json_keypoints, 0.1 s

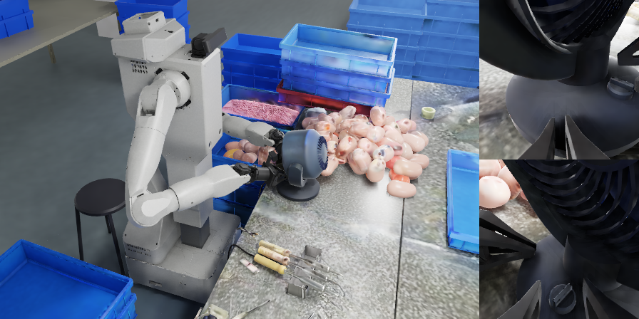R 472 -39 62, 71 64 -30, 67 -74 0, 36. L 499 47 36, 62 -75 -21, -77 -64 -2, 9. Camera 805 -1510 1166, -28 78 -56, 94 34 0
{"right": {"points": [386.7, -115.5, 97.8, 453.1, -18.0, 62.1, 490.6, -59.7, 62.1]}, "left": {"points": [423.6, 137.1, 61.5, 487.3, 37.7, 35.4, 509.9, 56.3, 36.0]}}

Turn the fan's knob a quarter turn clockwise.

{"right": {"points": [386.7, -115.4, 97.8, 453.3, -18.1, 62.1, 490.5, -59.6, 62.2]}, "left": {"points": [419.9, 136.8, 48.3, 483.2, 38.3, 18.0, 506.2, 57.5, 18.2]}}
